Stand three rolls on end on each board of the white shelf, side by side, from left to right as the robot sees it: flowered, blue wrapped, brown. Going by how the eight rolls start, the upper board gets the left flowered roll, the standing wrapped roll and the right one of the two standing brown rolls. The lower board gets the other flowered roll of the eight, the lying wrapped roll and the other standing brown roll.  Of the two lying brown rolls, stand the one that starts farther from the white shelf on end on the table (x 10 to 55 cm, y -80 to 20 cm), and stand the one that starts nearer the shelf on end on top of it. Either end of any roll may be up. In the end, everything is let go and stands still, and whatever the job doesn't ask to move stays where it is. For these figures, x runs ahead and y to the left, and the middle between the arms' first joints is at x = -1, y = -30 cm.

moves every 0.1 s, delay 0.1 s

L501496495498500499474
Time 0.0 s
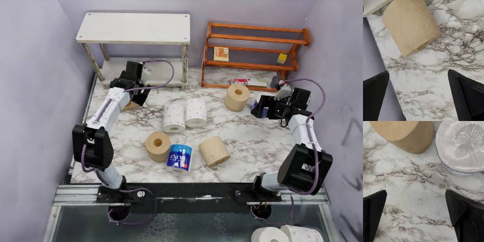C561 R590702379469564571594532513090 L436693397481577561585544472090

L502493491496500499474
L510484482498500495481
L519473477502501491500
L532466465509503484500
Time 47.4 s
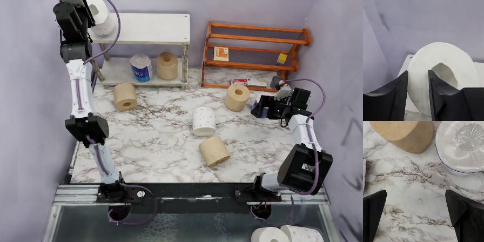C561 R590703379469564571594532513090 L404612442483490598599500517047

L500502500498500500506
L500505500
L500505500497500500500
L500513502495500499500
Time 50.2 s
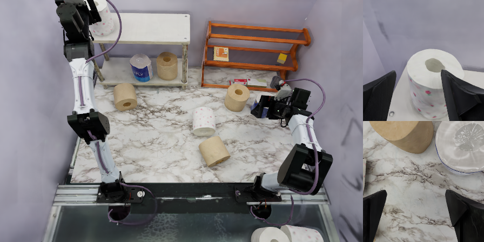C561 R590703379469564571594532513090 L403612447483483597599500517069

R503497497497502499474 L501487496504500501500
R506493495494505498474 L501477495508500502500
R523485507495513492481 L501474493509500502500
R540477520498521485500 L502471491510500502500
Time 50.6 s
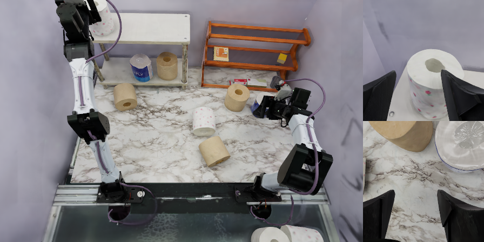C561 R592701378472566570595531509065 L403611447483481597599500517069

R559476537503531479500 L504470480506500501500
R571480548506538475500 L506470469501500500500
R566483552511537477500 L510476444492501499495
R559479555517534479500 L514484423483501497495
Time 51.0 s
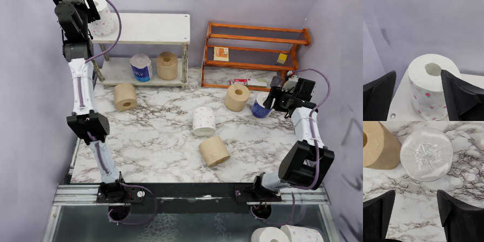C561 R606697387500568574598515487065 L403607444483480596599500517068

R541493543517523485500 L514508413476501496500
R525507533515514489500 L512528414472501496500
R511520516507507494500 L508558425468501495500
R501532501499503498500 L505577437466501495500
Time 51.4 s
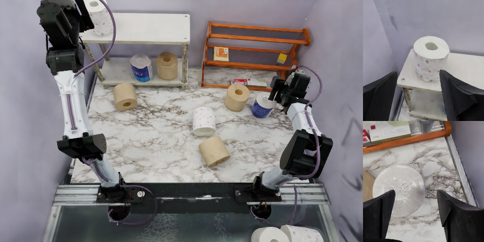C561 R617698397523559578595504469065 L407602417483495598598500517064

R499522499 L504588445467501494500
R501509501 L504588444468501495500
R502502503 L506579440473500495500
R502501503502502499500 L507569436477500496500
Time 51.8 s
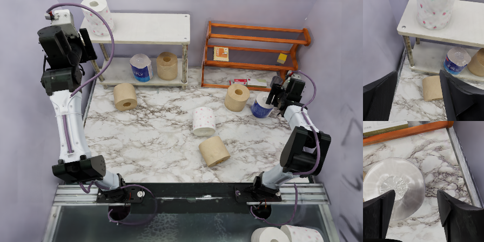C561 R616705397523561576595503469065 L407625398483526595598500518064

R502502503 L507563439480500497500
R501502502 L506559443482500498500
R501503502 L505552455485500498500
R500503501 L504548464486500498500
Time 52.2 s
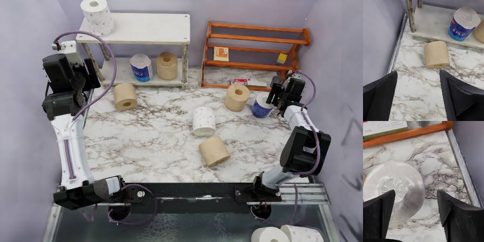C561 R617704397524559577595503468065 L409644376482544588598500520064

L503535477490501499500
L501525486493501499500
L501516494495501500500
L500512498497501500500
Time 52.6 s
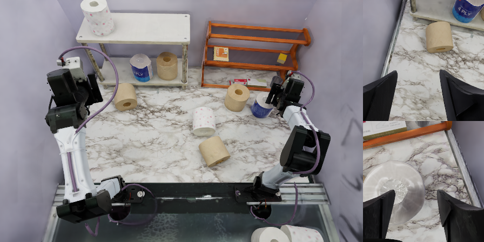C561 R617705398525559577594503467065 L409651370482549585598500521064

L501509500497502500500
L501509500497502500500
L500507501
L500507501
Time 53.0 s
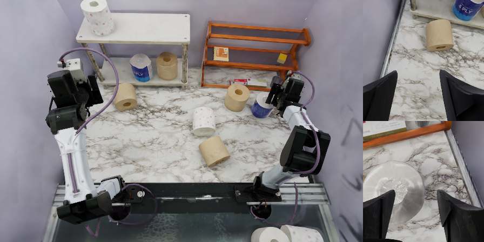C561 R617705398525559577594503467065 L409652369482550585598500521064

L500507501
L500506501
L500504501
L500503501
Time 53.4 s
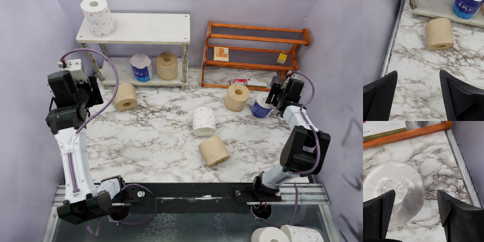C561 R617705398525559577594503467065 L409652369483550585598501520064

L500503501
L500502501
hold
hold
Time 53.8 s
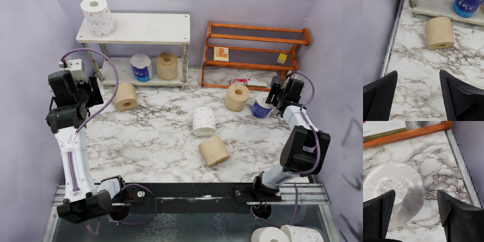C561 R617705398525559577594503467065 L409653370483552584598501519064

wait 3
R500499501501500499500
R500497503503500499500
R500504504504500499500
R502509506505500498500
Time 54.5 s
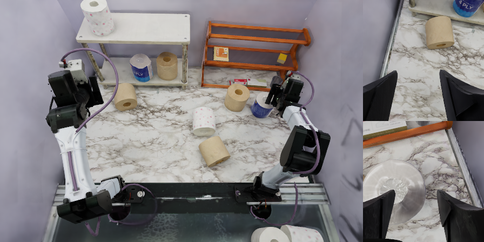C561 R616706397525559576594503467065 L409653370483552584598501519064

R502516506504500498500
R502520506503500499500
R502519504501500499500
R501519501498500500500
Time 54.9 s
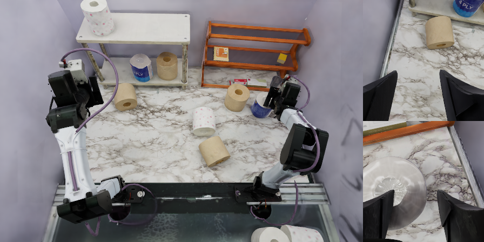C561 R616711398525557578594503467065 L409653370483552584598501519064

R501517498497500501500
R500515496496500501500
R500514495496500501500
R500513494496500501500
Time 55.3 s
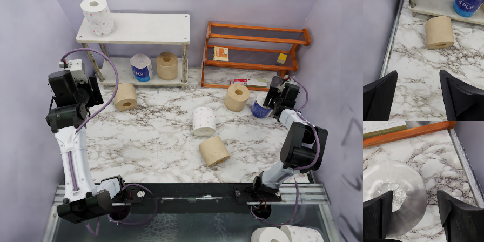C561 R617712399526556579594503467065 L409653370483552584598501519064

R499513495496500501460
R499512495496500501460
R500511495496500501460
R500511494496500501469
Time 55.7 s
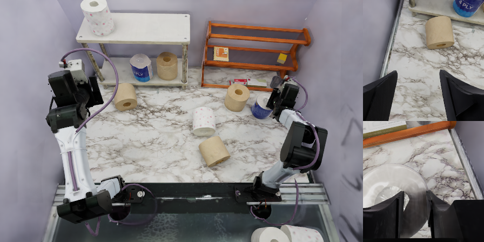C561 R616712399526556579594503467030 L409653370483552584598501519064

R500511494496500501473
R500510494496500501475
R500510494496500501475
R499509494496500501475
R498505495496500501490
R498501495496500501490
R498487497497500501490
R499473500
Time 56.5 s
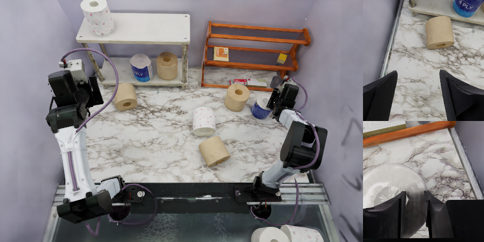C561 R617713399526556579594503467027 L409653370483552584598501519064

R500452501497500501490
R501432503
R502416508504500499490
R504402516511500497490
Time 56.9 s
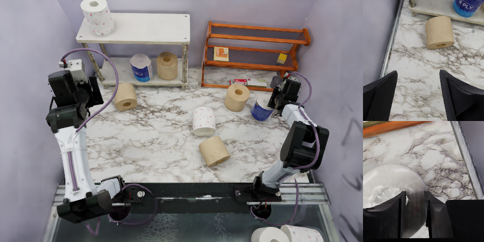C561 R616710397523567571594503466026 L409653370483552584598501519064

R505400523519499495490
R506403525523499494490
R505418521522499494490
R504429519520500494490
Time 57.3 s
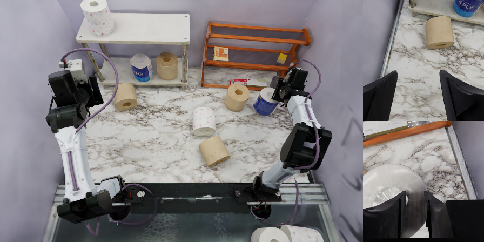C561 R616699399523568570594503466026 L409653370483552584598501519064

R504433518520499494490
R504433519521500494490
R505433520521500494490
R505432520522500494490
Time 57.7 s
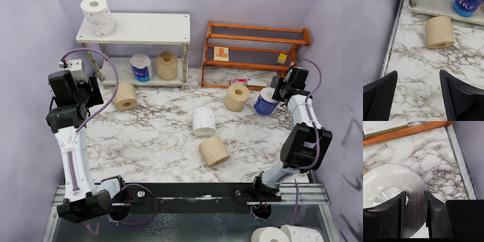C561 R616698398523568569594503466026 L409653370483552584598501520064

R505435519521500494490
R504447516518500495490
R503466514513500497490
R502487511507500498490
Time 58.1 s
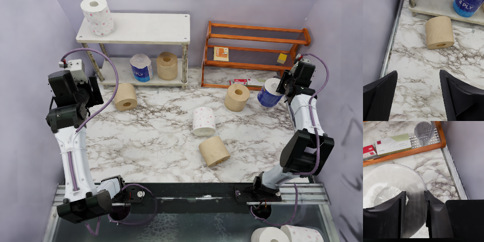C561 R617683401526556579594503467026 L409653370483552584598501520064

R501502507
R500507503
R500509502
R500510501
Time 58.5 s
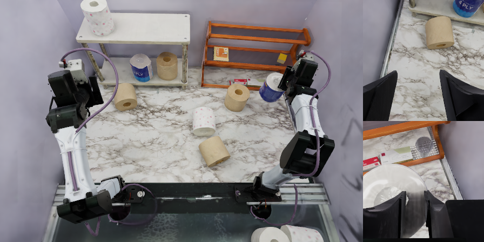C561 R618679403527551582594503467026 L409653370483552584598501520064

R499511500497500501490
R499510500497500501490
R499508499
R499505498
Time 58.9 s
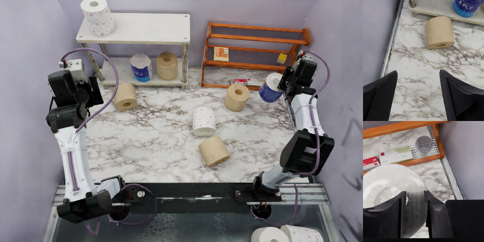C561 R618680404527552581594503467026 L409653370483552584598501520064

R499503498
R499503498
R499503498
R499503498
R499503498
R499503498
R499503498
R500502498
R500502498
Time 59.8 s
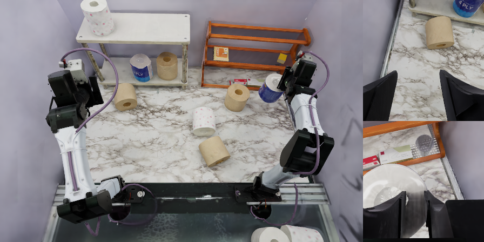C561 R618681404526552581594503467026 L409653370483552584598501520064

hold
hold
hold
hold
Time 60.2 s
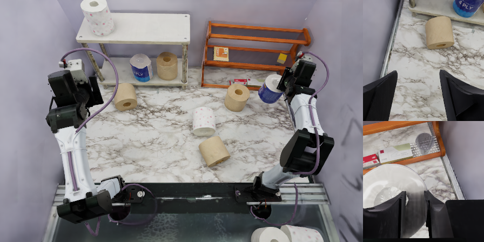C561 R618682404526553581594503467026 L409653370483552584598501520064

hold
R497497499
R494496499499502500490
R481489501499501499490
R469481504500500499490
R452470508503496499490
R442458512506494499490
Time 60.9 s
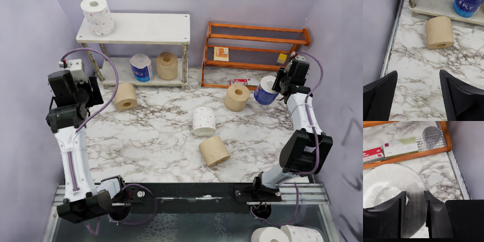C561 R608683404523557579596502471026 L409653370483552584598501520064

R431457512506491499490
R424460510506488500490
R421469506504485501490
R420479504502484502490
